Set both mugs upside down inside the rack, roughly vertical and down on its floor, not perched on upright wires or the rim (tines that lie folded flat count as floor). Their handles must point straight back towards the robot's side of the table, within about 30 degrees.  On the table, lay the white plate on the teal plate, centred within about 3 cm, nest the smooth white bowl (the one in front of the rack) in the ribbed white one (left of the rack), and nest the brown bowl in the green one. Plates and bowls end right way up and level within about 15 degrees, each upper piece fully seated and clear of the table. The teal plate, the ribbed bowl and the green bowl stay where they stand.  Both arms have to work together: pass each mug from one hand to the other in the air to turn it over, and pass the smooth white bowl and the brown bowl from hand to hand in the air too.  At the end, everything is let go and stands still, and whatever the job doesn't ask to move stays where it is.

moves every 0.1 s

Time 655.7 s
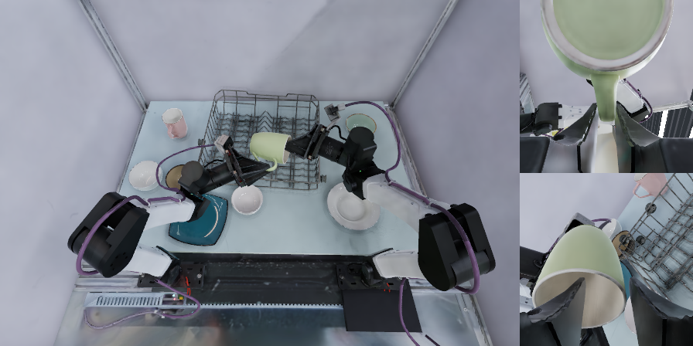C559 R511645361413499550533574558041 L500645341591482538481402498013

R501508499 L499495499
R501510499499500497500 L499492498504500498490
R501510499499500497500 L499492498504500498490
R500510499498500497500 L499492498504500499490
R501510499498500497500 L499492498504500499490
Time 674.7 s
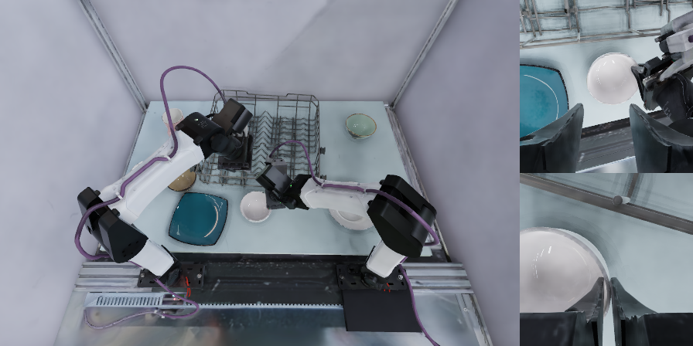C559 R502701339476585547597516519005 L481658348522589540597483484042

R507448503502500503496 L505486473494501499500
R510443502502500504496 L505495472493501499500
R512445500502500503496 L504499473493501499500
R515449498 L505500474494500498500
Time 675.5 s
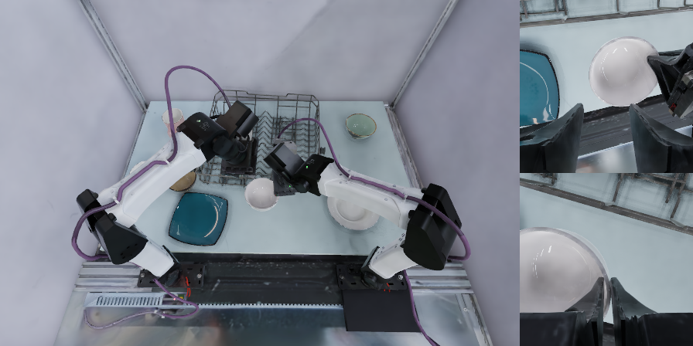C559 R508681341477585548597516518005 L484656341523590536597481484042

R507468499502499504496 L499506484496500498500
R505469499502499505496 L499506485497500498500
R504472499502500505496 L500504486497501498500
R503475499502500504496 L501502487498501498500
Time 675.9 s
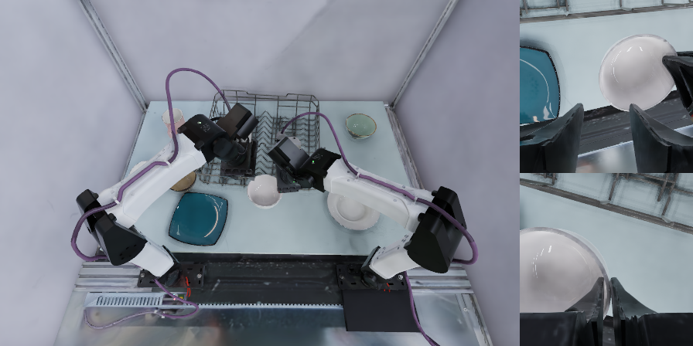C559 R510676341477585547597516518005 L483657341522591535597482485042

R503476499502500504496 L501501488498501497500
R503475499503499504496 L501501488498501498500
R503474500503499505496 L500501488498501498500
R501476500503499505496 L500500489
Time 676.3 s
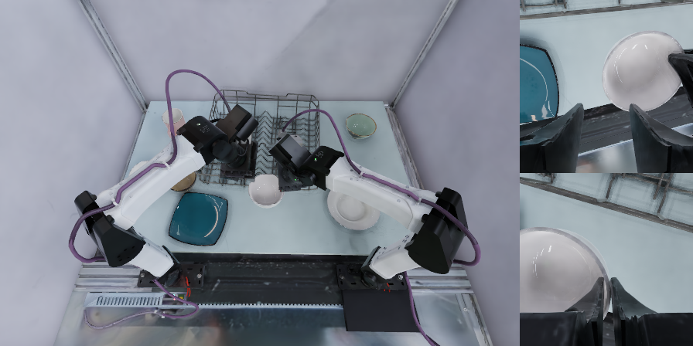C559 R511674341478586547597515518005 L484657339523591534597481484042

R500479500503500505496 L500501493
R499482500503500505496 L500501497
R499484500503500505496 L500502499
R499483500503500505496 L500502500
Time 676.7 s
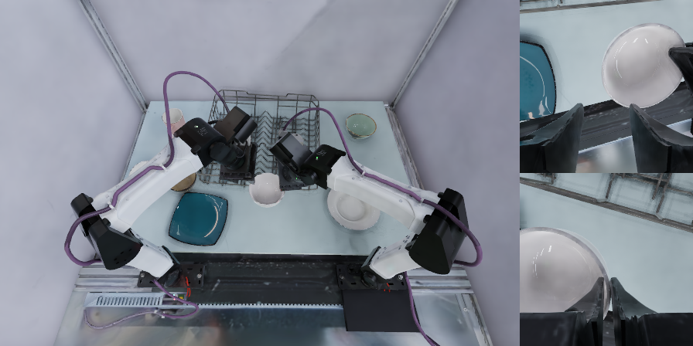C559 R511673341477585547597516518005 L484657338525591534597480484042

R498483500503500505496 L500502500
R498485500503500504496 L500502500
R498489501502500503496
R499495501
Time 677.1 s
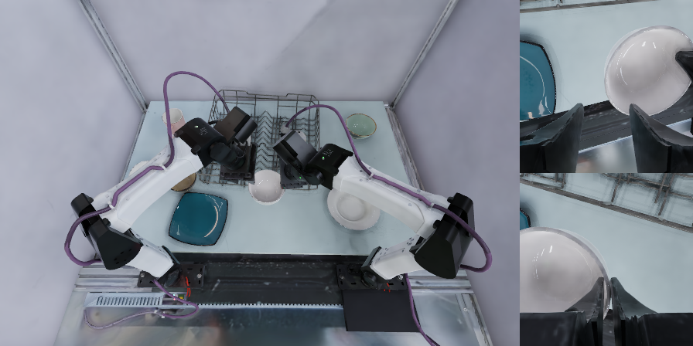C559 R511669341474583549596519519005 L484657337525591533597480484042

hold
R500502500
R500502500
R500502500
R500502500
R500502500
R500502500
R500502500
R500502500
R500502500
R500502500 L501505501
R500502500 L502508503500500502500
L503513505
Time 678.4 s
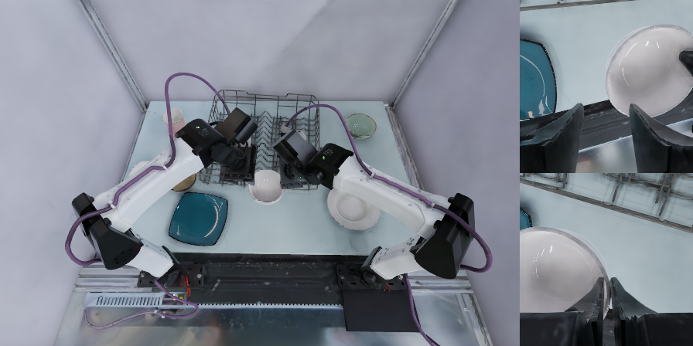C559 R511668341474583549596519519005 L484658337524592532597480484042

L505514507501500503500
R500502500 L505514508
L505511509
L503509510
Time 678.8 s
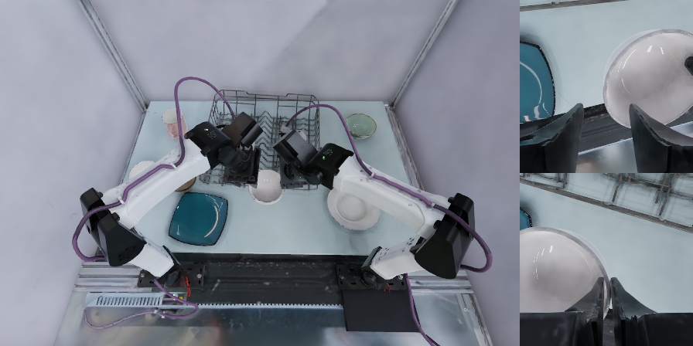C559 R511668341474583549596519519005 L485663337523592531597482483042

L502508510503499501500
L502508510502499501500
L501507510502499502500
L501507509502499501500
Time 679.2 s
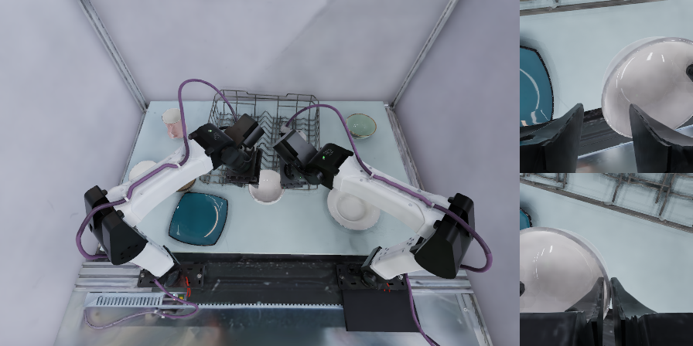C559 R511668341474583549596519519005 L486665338522593531597482483042

L500506508503499501500
L500504507503499501500
L499502507503499501500
L499500508503499501500
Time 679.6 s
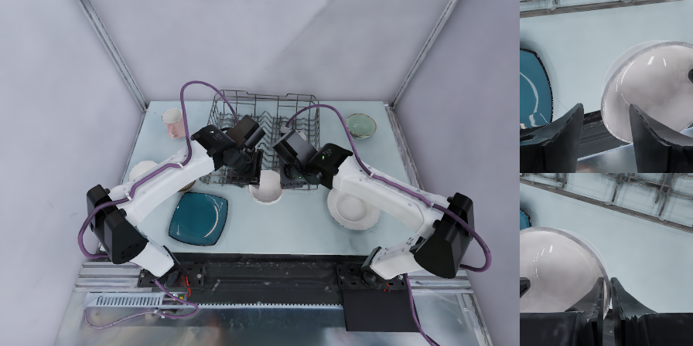C559 R511669341474583549596519519005 L486666339522593531597482483042

L498500507503499501500
L498500506
L498500506
L498500505
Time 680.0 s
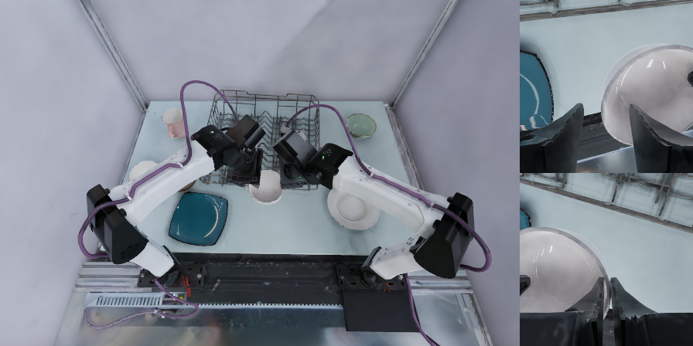C559 R511669341474583549596519519005 L486666340522592532597482484042

L499500504
L499500502
hold
hold
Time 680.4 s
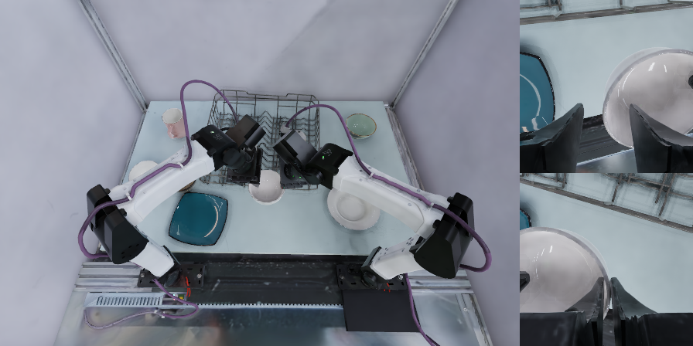C559 R511669341474583549596519519005 L486666340521592533597483484042

L500500500500500500460
L500500500499500500460
L501500500499500500473
hold
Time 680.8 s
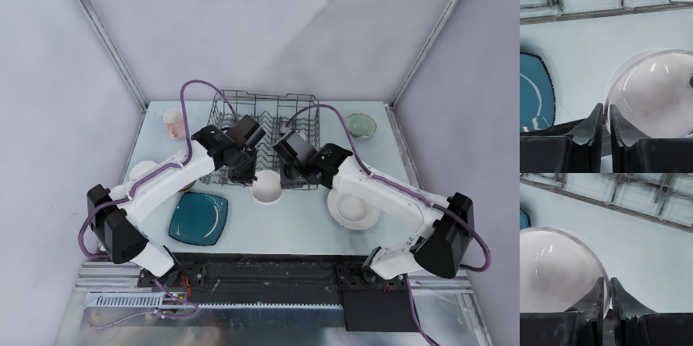C559 R511669341474584549596519519005 L486666340521592533597484484005

hold
hold
hold
hold
hold
hold
L500498499
L500498500
L500498500
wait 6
R499499501501500501538
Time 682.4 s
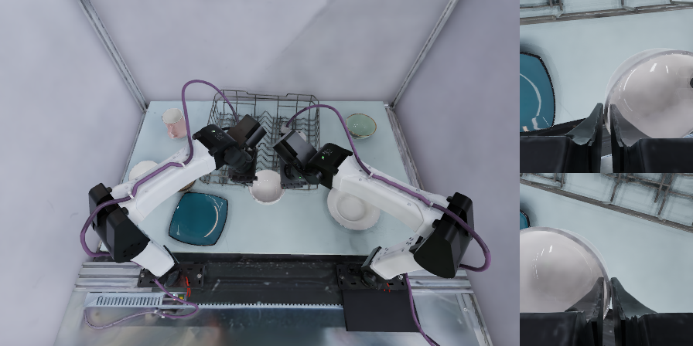C559 R511669341474583549596519518007 L486667341520592533597484485004

R499499501501500501538
R500500500500500500532
R504503496 L502497501
R506504495498500497500 L502497502
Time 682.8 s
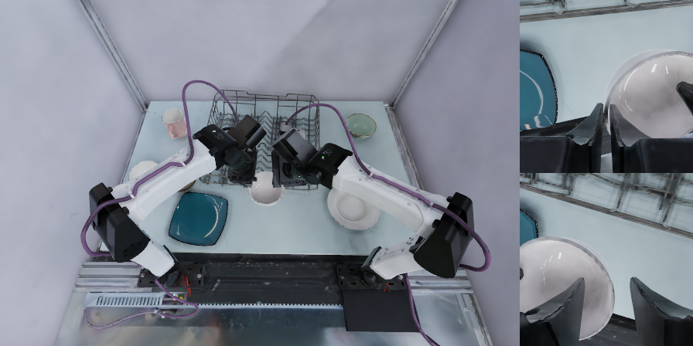C559 R509668342472582551596521519042 L486667340519593532598485484004

R506504495498500497500 L502497502
R506504496498500497500 L502497502
R506503496498500498500 L502497502
R505501497 L502497502
R505492496 L502497501
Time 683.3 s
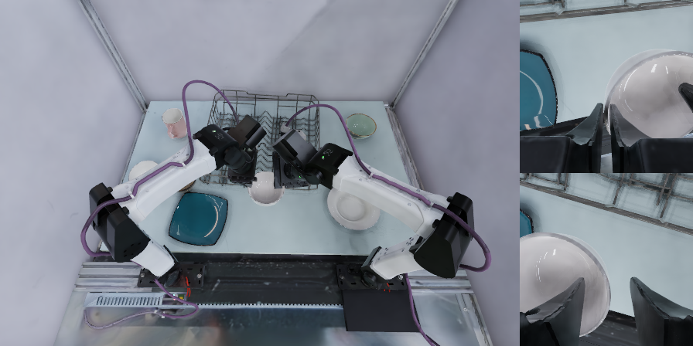C559 R510669341474583549596520519042 L486667340519593532598485484004

R505483495 L502497501
R513472496 L501498501
R520461499501499500500 L500498501
R530466500502499497500 L493498501501496499497
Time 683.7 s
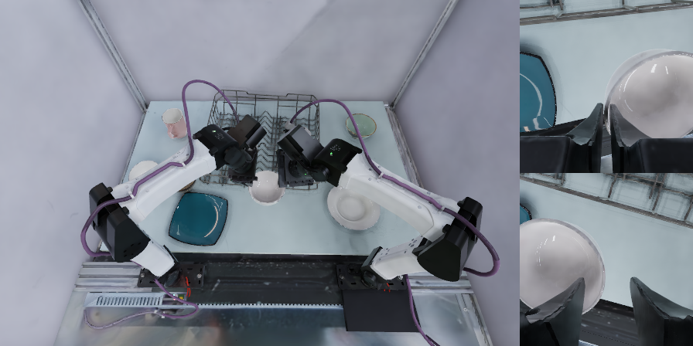C559 R514662340474583549596519518042 L486667341520592533597484484004

R538476500502498493500 L486498501501493499497
R538497494502496485500 L472498502501486499497
R535511491503494480500 L460499501501481499497
R529520489504494476500 L450502500500477500497
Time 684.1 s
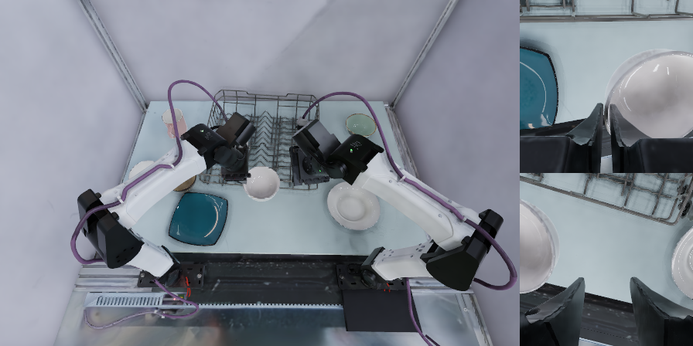C559 R524660338481585550597509521042 L480665342520591536598481495004

R528526488504494474500 L447504501499474501497
R520519492504495479500 L458506500499479502497
R519516495505496480500 L457509499498479502497
R520514496506497480500 L455512496497478503497
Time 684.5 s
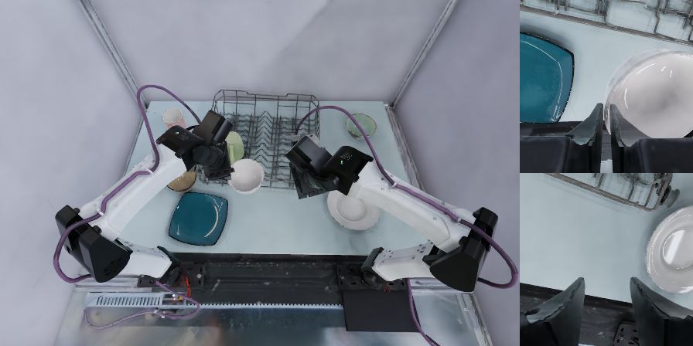C559 R530666334495586551596490527042 L468663344514590541596478515004

R517511497505498483500 L459512495496481503497
R517512496505498482500 L456510497497480503497
R518512497506498482500 L455510497497479503497
R516511497505498484500 L460513495496482503497
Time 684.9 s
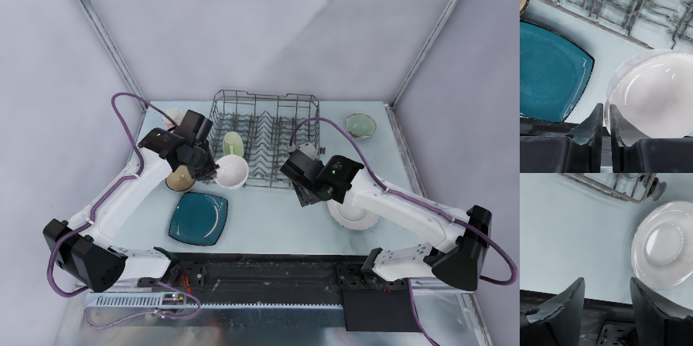C559 R533670331504584554592476530042 L456663345507590544591477534004

R517513496504498483500 L457513495496480503497
R517511497505498482500 L456513495496479503497
R515510497505499483500 L461513494496482503497
R516512496505498482500 L458514495496481503497
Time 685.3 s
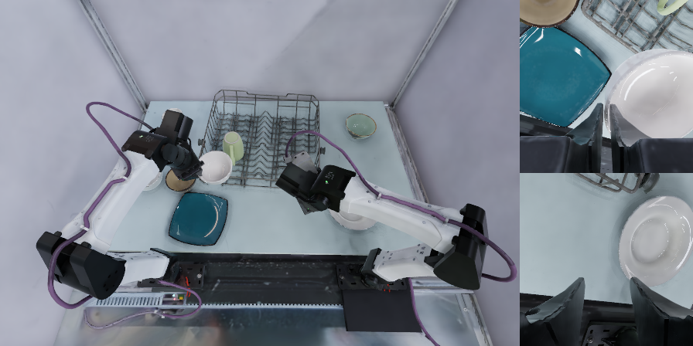C559 R536673329512582557587464533042 L445664347499590544583476551004

R517514496505499481500 L456514495495480502497
R516513497504500483500 L462514494495482502497
R515513497505500482500 L460515495495481502497
R516512497505500482500 L460515495495481502497
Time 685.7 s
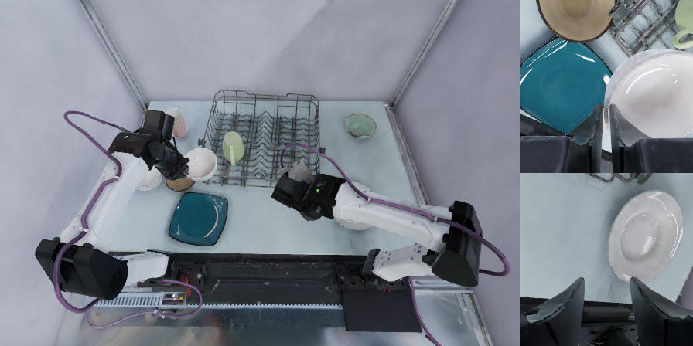C559 R539677327520578559581453535042 L434665348491590543572476565004

R515511497505500484500 L465515494496483501497
R516512496505500482500 L460515496496481501497
R517511496506500482500 L460516497496480501497
R515509497506500483500 L466514499497483501497
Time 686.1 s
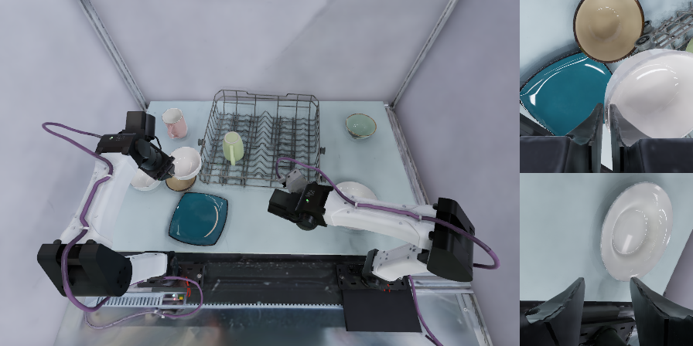C559 R541681324528574561573442536042 L422666348484590540557476578004

R517510496506499482500 L463516501497481501497
R517509496507499481500 L462519502496481501497
R516507497506499483500 L465520502495482501497
R517508496506499482500 L461522502494481501497
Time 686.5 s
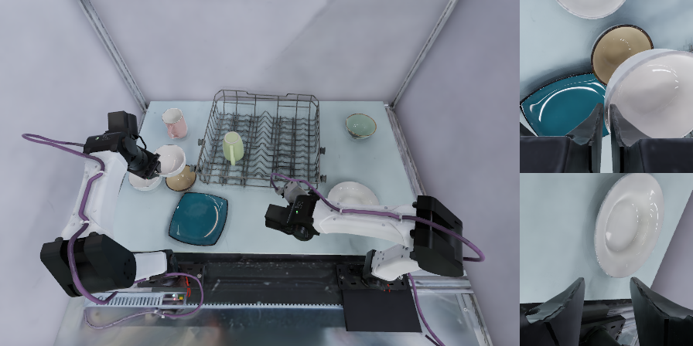C559 R544685322536568564564433536042 L411667349477590536542475587004

R517507496507499482500 L460521503495480501497
R516505497507498483500 L464518503496482501497
R516505496507498482500 L462516504497481502497
R515503497507498483500 L464514505497482502497
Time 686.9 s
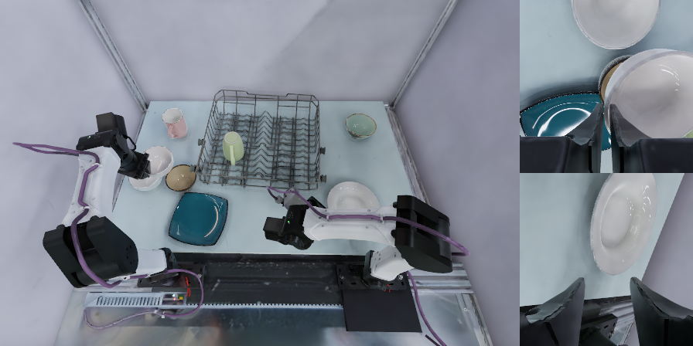C559 R547688320542562566555425536042 L401671350472591530526477594004

R515503497507498483500 L464513505497482502497
R513501499506498486500 L471509505498486502497
R512499500505499487500 L475506505499488503497
R511497501505499488500 L478505504499489503497
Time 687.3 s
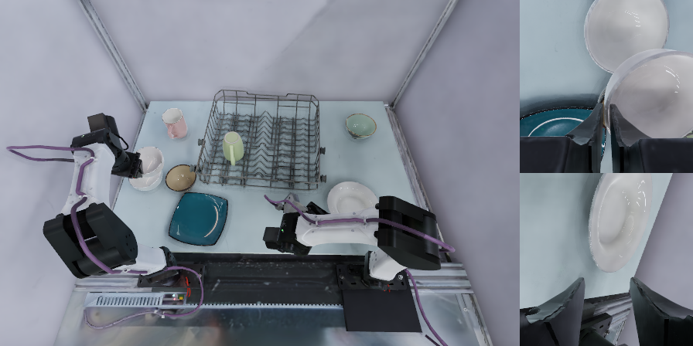C559 R549690318546557568548420534042 L394674351469592525514478597004

R510498501505498487500 L478505503499489503497
R510498500505498488500 L478507503498490502497
R510497501505498489500 L481507502497491502497
R509495501504498490500 L484505501497493502497
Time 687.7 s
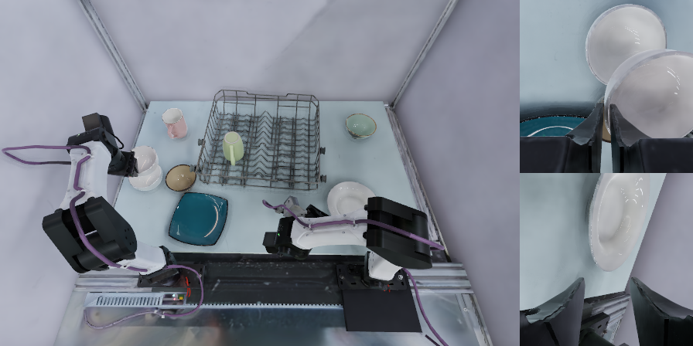C559 R550691318548554569544417534042 L390675352467592523507478597004

R509495502504498490500 L485505501498493503497
R509495501504498489500 L485505500498493503497
R509496501504497489500 L483506500498493503497
R509496501504497489500 L485506500497493502497
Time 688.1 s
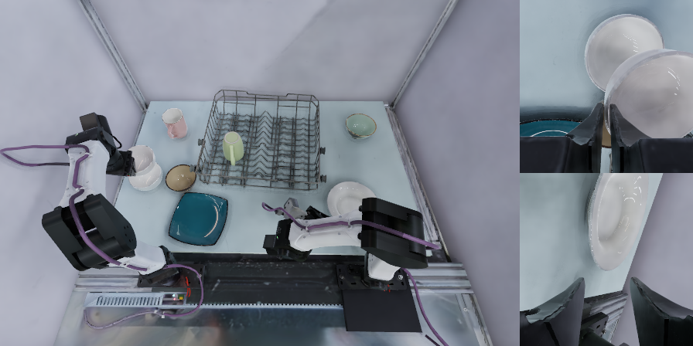C559 R550692317549552570542416533042 L387675353466591522503477597004

R508494502504498491500 L487506500497495502497
R507493503504498492500 L490504500497496502497
R507493503503498492500 L492504498497497502497
R507493503503498492500 L492504498497497502497
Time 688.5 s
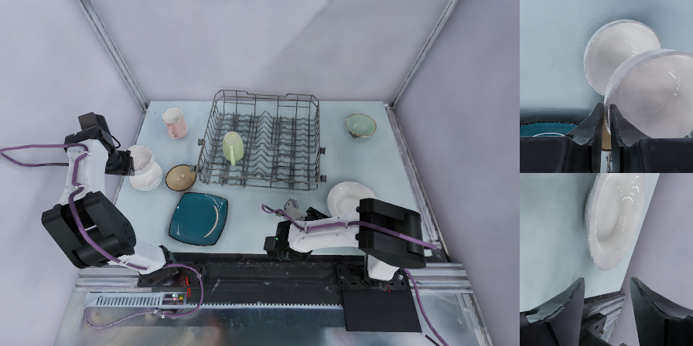C559 R551692317550550571540414533042 L386675353466591522501477597004

R506494503502499493500 L493504498497497502497
R504495502502499495500 L494504498497498502497
R502497501501499497500 L496503498498498502497
L498501498
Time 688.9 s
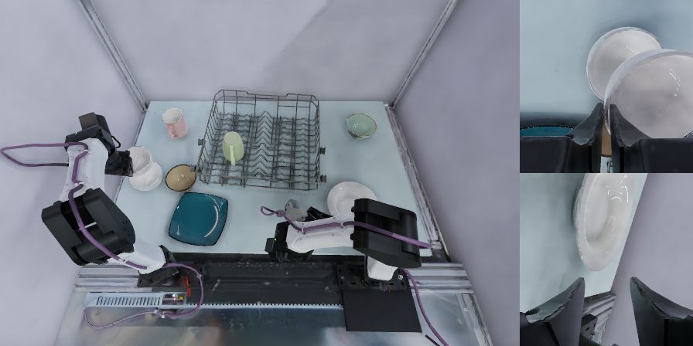C559 R552690318552546572534411531042 L385676353464591519499480598004

hold
hold
hold
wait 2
R500504500500501501507 L501503499
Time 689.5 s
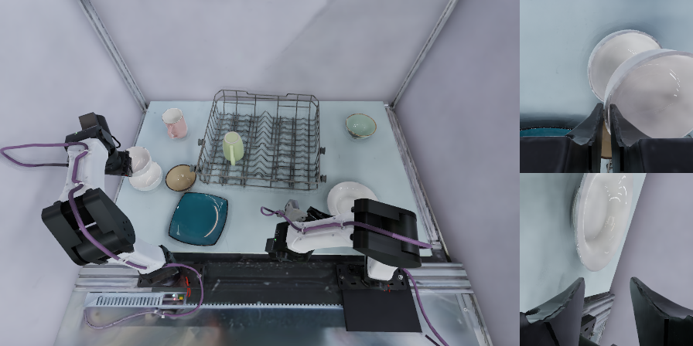C559 R553690318552545573534411531043 L384676353463591518499480598004

R501506501500501501507 L501505499
R502512502500501501505 L501512499
R501518503 L501518498499501499497
R501524506 L502527497
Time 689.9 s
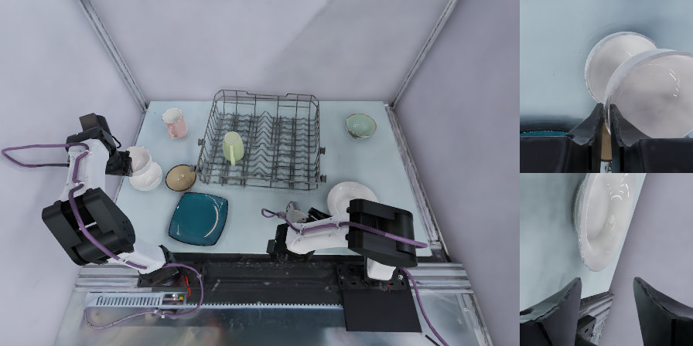C559 R554693318553544572532411532048 L384678353463591519499479598004

R502527509500500503500 L503533495498501498497
R504526513500500504500 L502535496498501498497
R504524516500500504500 L502534497498501498497
R503521519500499504500 L501529499
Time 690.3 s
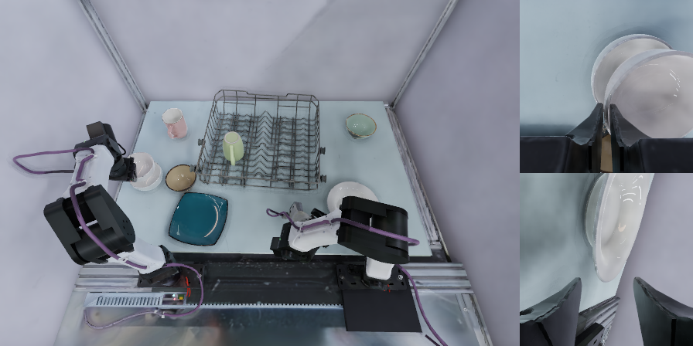C559 R557700320554545571533411531048 L384685353463591518498480598004

R501518519501498503500 L502525499
R500514518501498503500 L502521498
R497510514501498503500 L503517497
R497508512501498503500 L503516496499502498497
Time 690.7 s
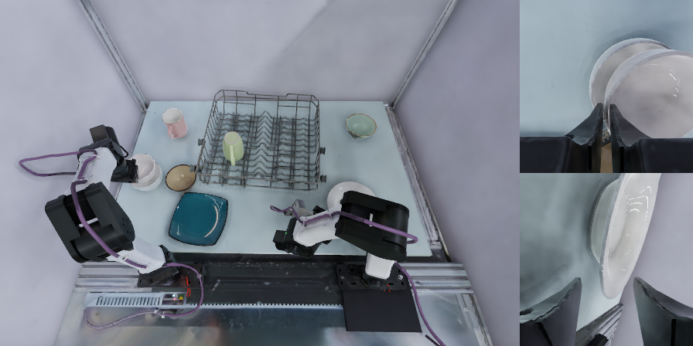C559 R559703323554545571533411532048 L384688353463591519498479598004

R497507512501498503500 L504517495498502497497
R499507512 L504518494498502497497
R499506512 L505517495497502497497
R498505512501499502500 L506517495497502497497
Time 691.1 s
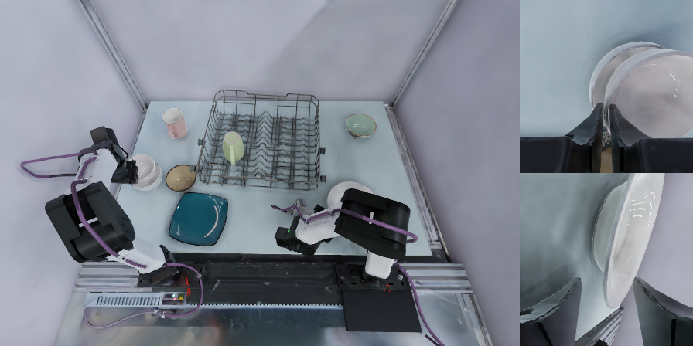C559 R561705325553546571533411532048 L383690353462591519498479598004

R498504512501499503500 L506517495497502497497
R497503510502499503500 L506515494498502497497
R497502508502499503500 L506514494498502497497
R494500507502499503500 L506513494497502497497
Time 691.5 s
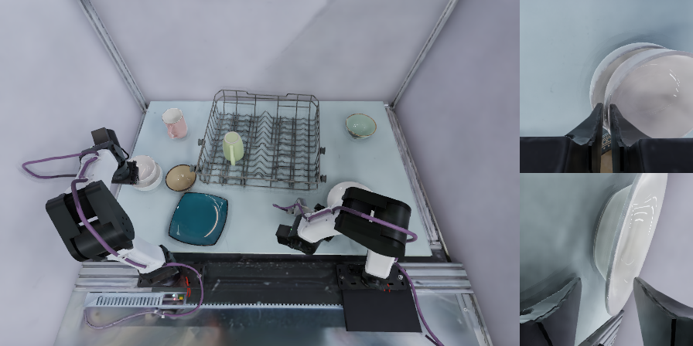C559 R561706326553546571533411533048 L383691353462591519498479598004

R494500506502499503500 L506512495498502497497
R495500506502499503500 L506511495498502497497
R495500506502499503500 L506510495498502497497
R496499505502499503500 L505507496498502498497
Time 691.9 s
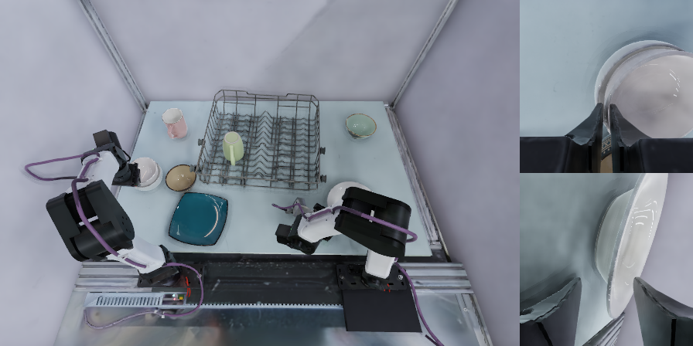C559 R561706327552546572533411533048 L384693352464592518498480598004

R497499503 L503503499
R498498502 L501501500
R499498501
hold
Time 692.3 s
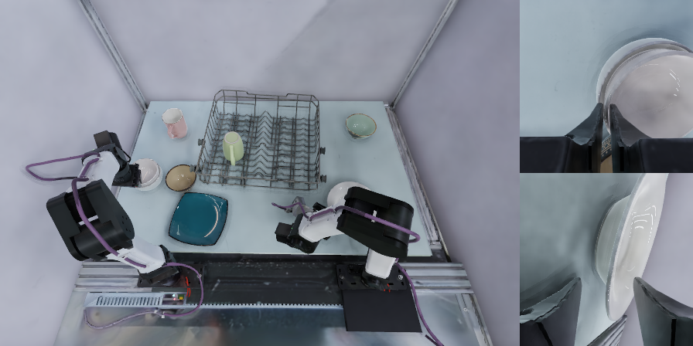C559 R560706328551546573535412532048 L385693352465592518499481598004

hold
hold
hold
R501500499499501499460 L500500500500500500527
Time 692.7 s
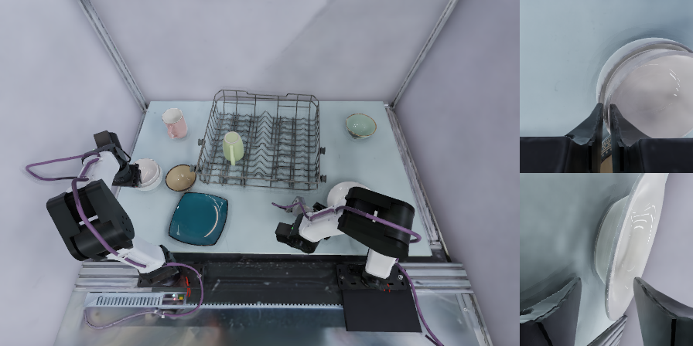C559 R560706328551546573535412532042 L385693352465592518499481598006

R501500500499501499460 L500500500500500500527
R500500500499501499465 L500500500500500500522
R500500499499500499493 L501501497
R499502499499501500495 L501501497
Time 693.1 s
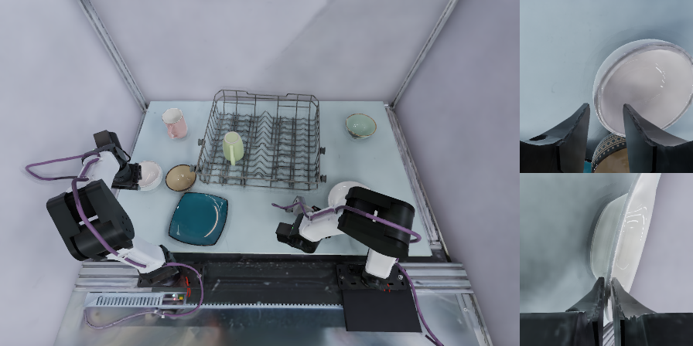C559 R561704328552543574531410531004 L384693353464591519499479598030

R497506497498502503500 L502501497
R497506497498502503500 L502501497
R497506497498502503500 L502501497
R497506498498502504497 L501501497
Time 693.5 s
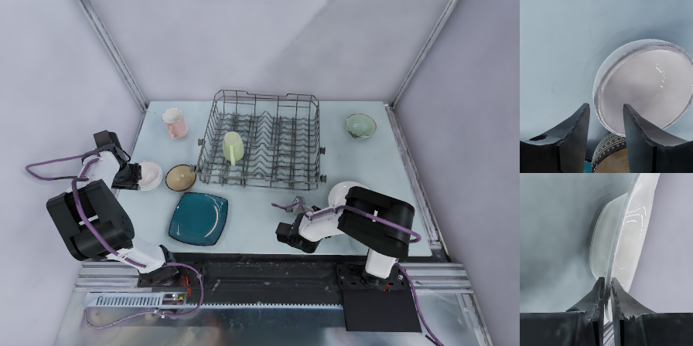C559 R561704328552543574531410531004 L384693353464591519499479598030

R497507498499502504497 L501501497
R497506498499501504497 L502499497
R497506498499501503497 L502498497
R498501498499501503497 L504490497
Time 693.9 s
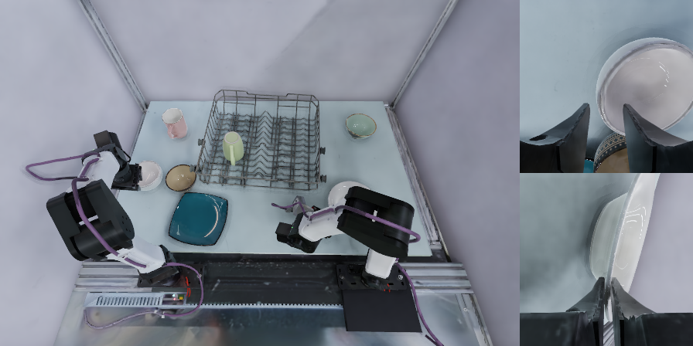C559 R561704328552543574531410531004 L385694352465592518499481598030

R498497498499501503497 L506482498
R498484498499501503497 L512475498501504500500
R498471498499501503497 L516467500503507501500
R499461499 L521468503505510501500
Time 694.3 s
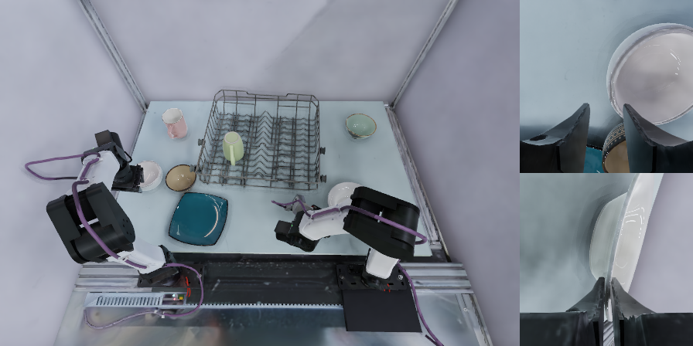C559 R559702328551548571536413532004 L388691349467593516502484599030

R501455500 L524473503505513501500
R506460501502498495498 L524483503505514500500
R512464502502497489498 L522490501504514500500
R516469503503495485498 L522496499503513500500
